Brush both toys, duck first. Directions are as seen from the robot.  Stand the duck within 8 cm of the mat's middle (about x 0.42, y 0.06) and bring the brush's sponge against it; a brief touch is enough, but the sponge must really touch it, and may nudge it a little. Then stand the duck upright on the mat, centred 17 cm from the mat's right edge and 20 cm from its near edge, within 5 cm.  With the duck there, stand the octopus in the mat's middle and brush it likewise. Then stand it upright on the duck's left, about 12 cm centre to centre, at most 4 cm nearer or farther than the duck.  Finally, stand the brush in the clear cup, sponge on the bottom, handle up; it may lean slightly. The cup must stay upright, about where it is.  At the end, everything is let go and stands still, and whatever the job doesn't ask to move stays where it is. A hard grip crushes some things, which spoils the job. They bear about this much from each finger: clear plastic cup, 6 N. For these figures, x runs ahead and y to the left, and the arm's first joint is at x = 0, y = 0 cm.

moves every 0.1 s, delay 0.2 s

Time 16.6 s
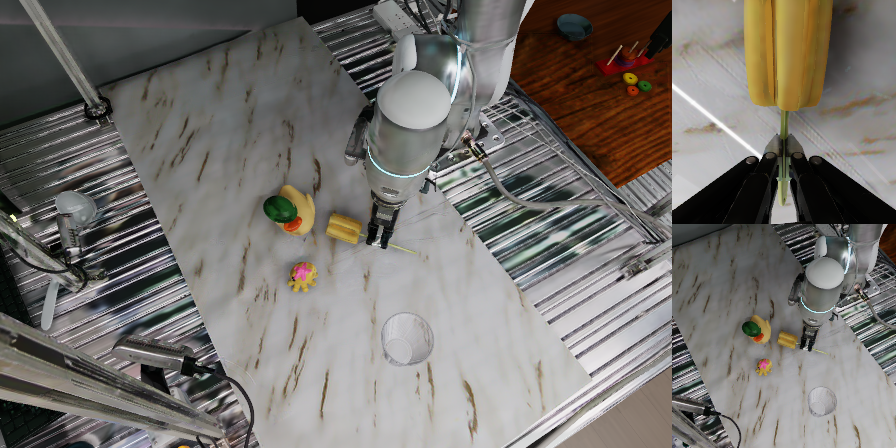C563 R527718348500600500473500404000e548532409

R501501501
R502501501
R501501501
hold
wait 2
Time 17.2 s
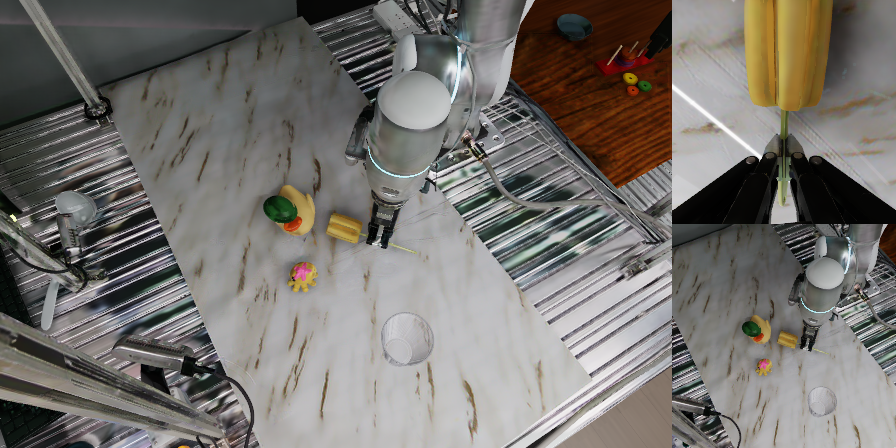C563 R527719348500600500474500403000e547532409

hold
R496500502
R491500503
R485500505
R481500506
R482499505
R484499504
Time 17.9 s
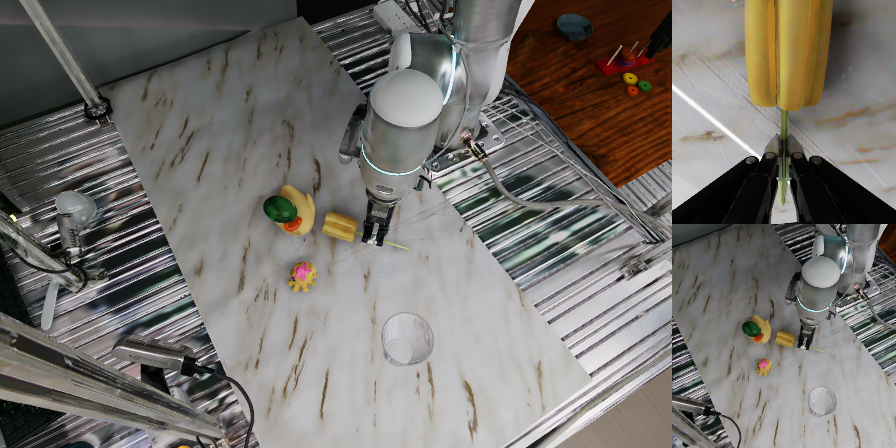C563 R523719350500600500475500403000e547532409

R487499502
R489500502
R493500501
R496500500
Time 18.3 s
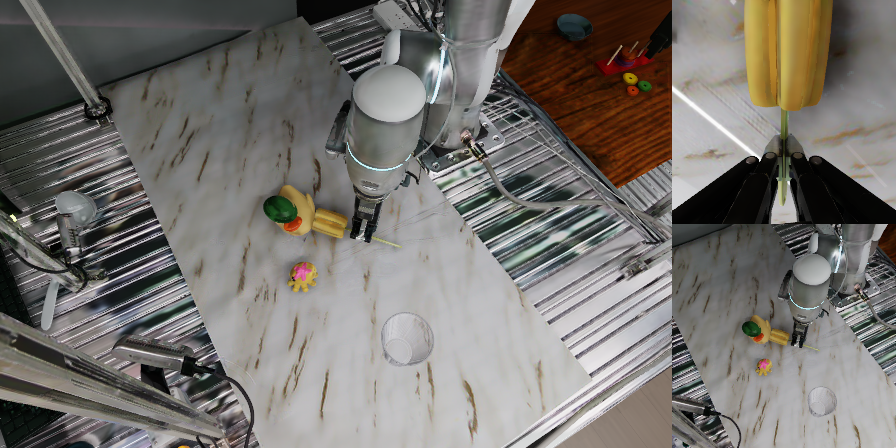C563 R519719351500600500474500403000e545532410

R497499499
R498499499
hold
hold
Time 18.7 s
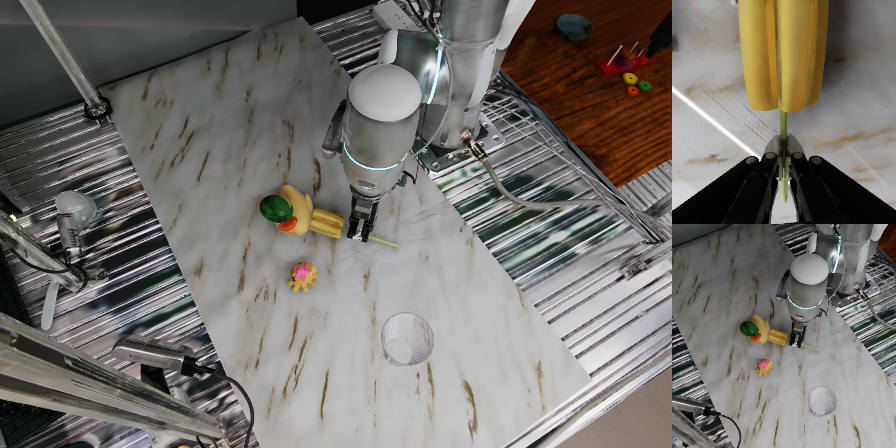C563 R518719351500600500474500404000e545533410

hold
R504500499
R509500497
R519500494
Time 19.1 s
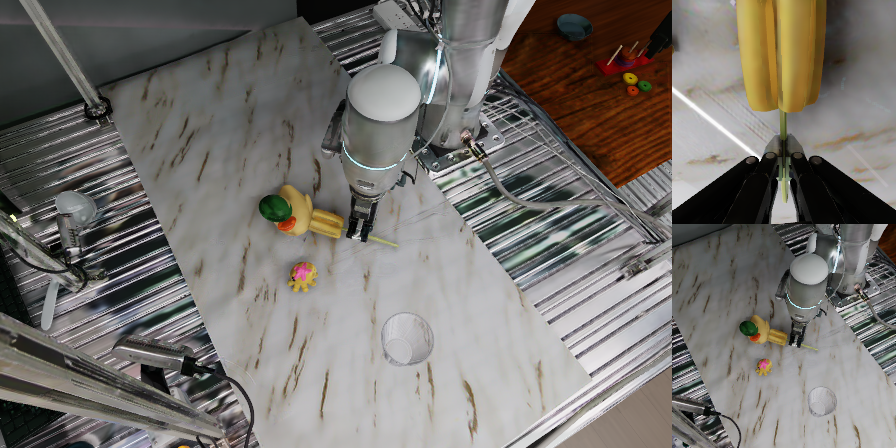C563 R518719351500600500473500404000e545533409

R527501493
R526503494
R520505497
R512507500
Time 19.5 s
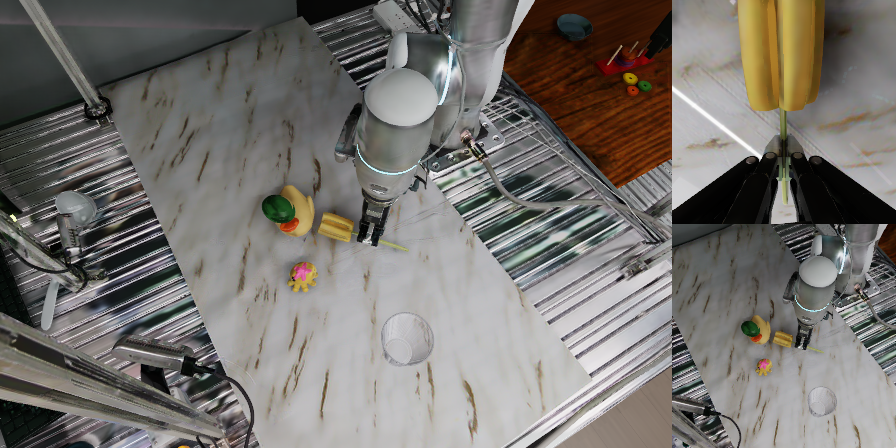C563 R526719348500600500473500404000e547533407

R506509502
R503507503500500500540
R502504503500500500540
R502502504501500500539
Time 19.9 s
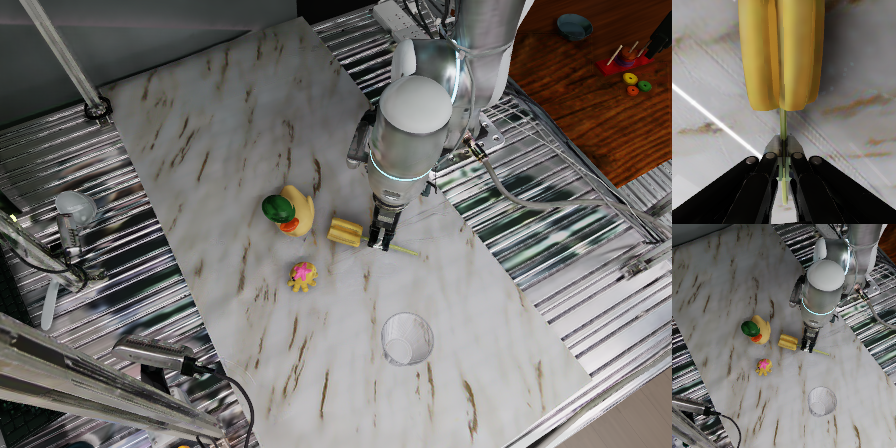C563 R528721347500600499473499404001e547533405

R502501502501500500524
R502501500500499500510
hold
hold
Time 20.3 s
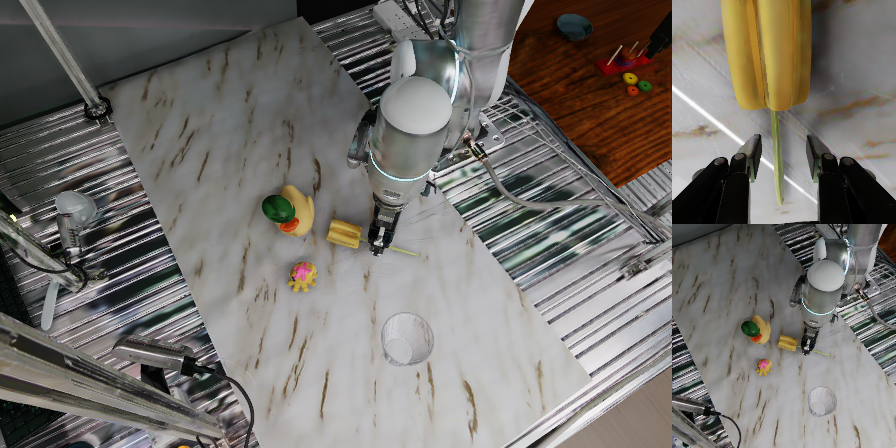C563 R528721348500600500473500404040e547533404

R500500502
hold
hold
hold
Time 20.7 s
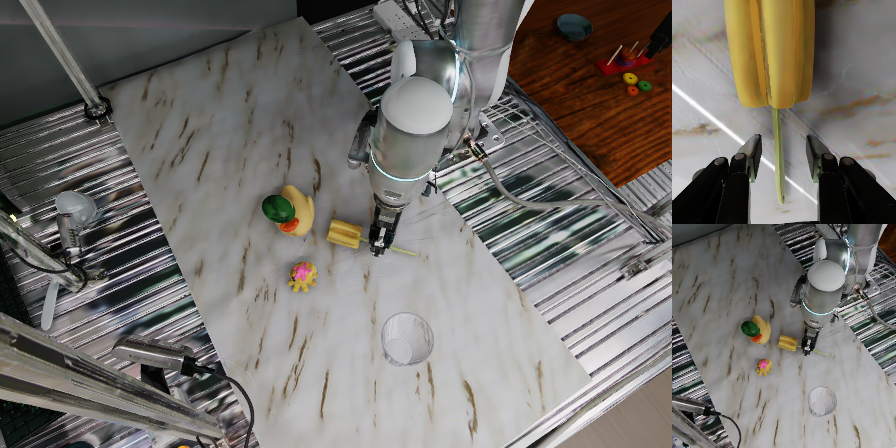C563 R529721348500600500474500404040e547533406

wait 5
R500494500
R500487500
R490472498499501500540
R481460496499501500540
R459460495498510501540
R443466494497518502532
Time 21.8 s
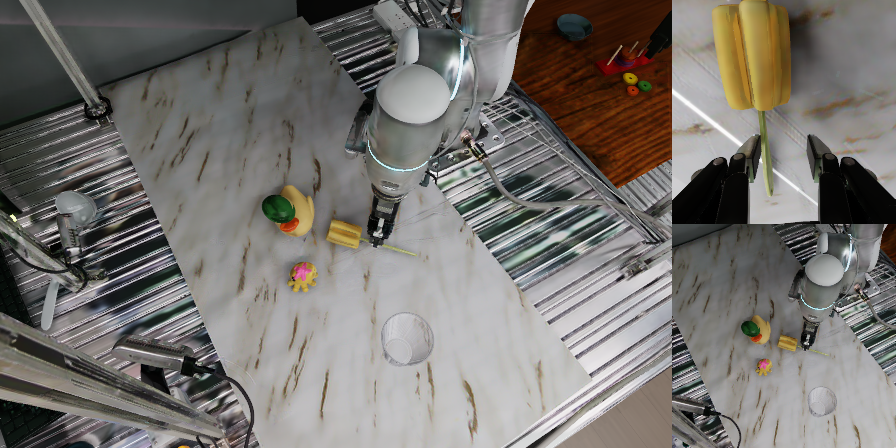C563 R526714353501600503473503404055e550530414

R432475502498526502518
R429480507498530501505
R429483508498529501500
R430484509499528501500
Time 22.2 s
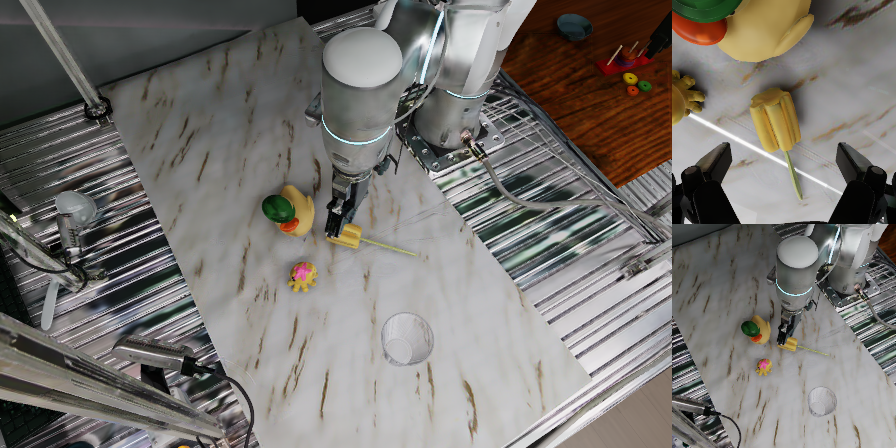C563 R504704355501600501444501417088e553529422

R441486507499521501500
R448487505499515501500
R465491503500509501500
R476494501500505501500
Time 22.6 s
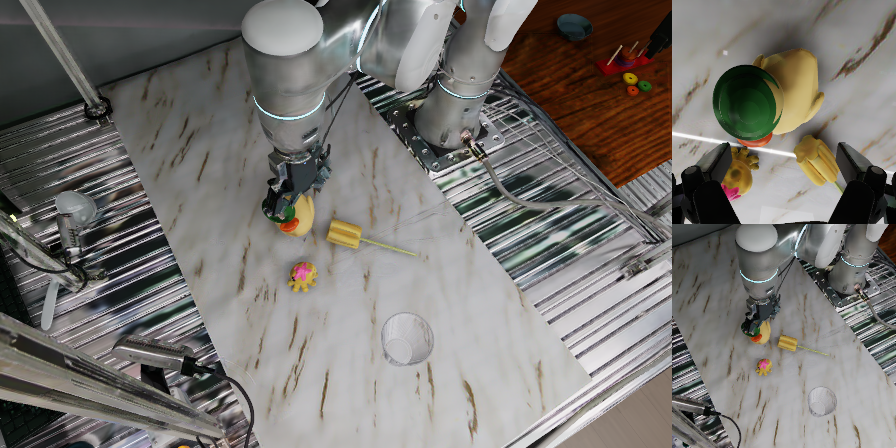C563 R482699359500600500422501437087e549530421

R489497499
R495499499
R498500500
hold
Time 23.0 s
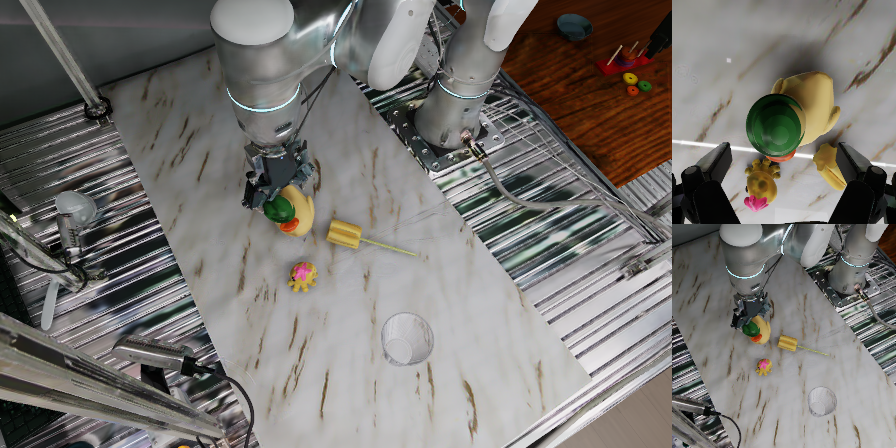C563 R476697359500600500419500441087e547530420

hold
R499505500
R499511500
R501521500
R503529502
R505526503
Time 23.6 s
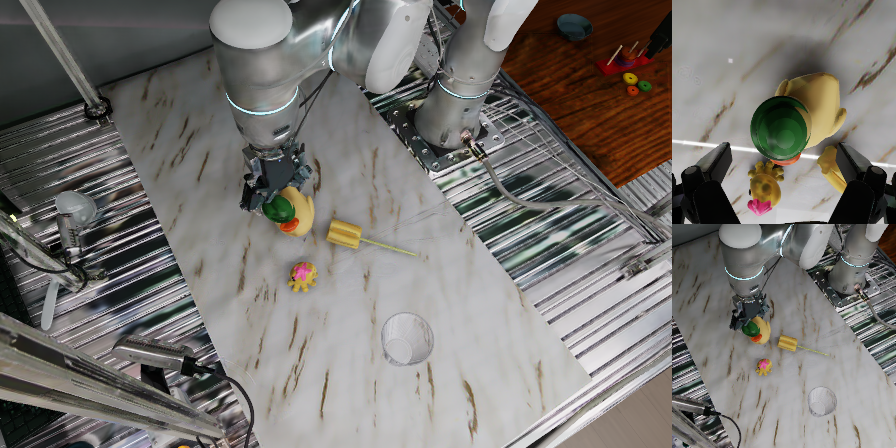C563 R474701358499600499419499441087e545531418

R505519504
R502507501500500499460
R502500500500500499460
R501496499500500500460
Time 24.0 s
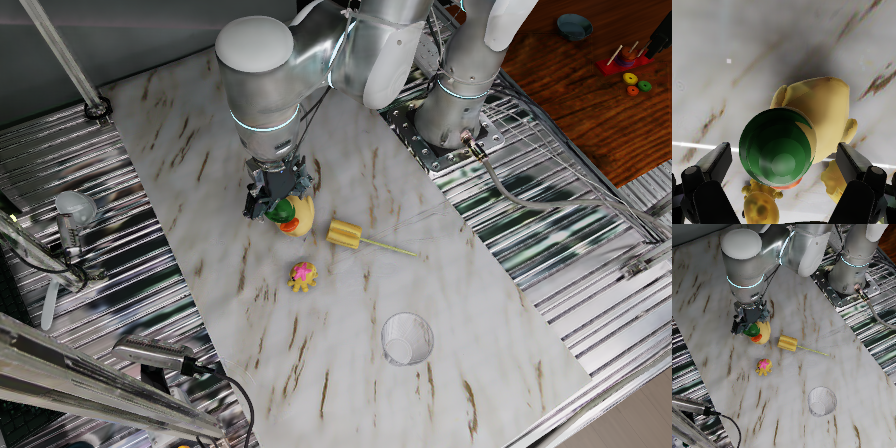C563 R476708359500600500419500441077e541533414

R500495498499499501460
R501495499499499500460
R502496500500500500460
R500497499500500500460
